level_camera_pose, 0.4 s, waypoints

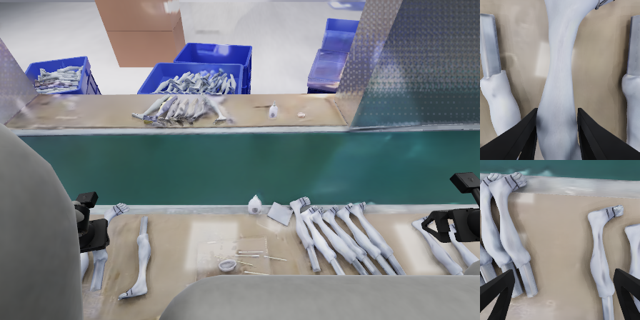R 495 524 286, -2 88 47, 100 -1 7, 88. L -377 613 283, -5 97 24, 98 0 21, 34. Base. Camera 686, 0 72 69, 100 0 0
R624631322498588547600499507088 L406653321495597524598500521034 B500500500

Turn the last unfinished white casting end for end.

R624631322498588547600499507090 L406653319500598522600500498000
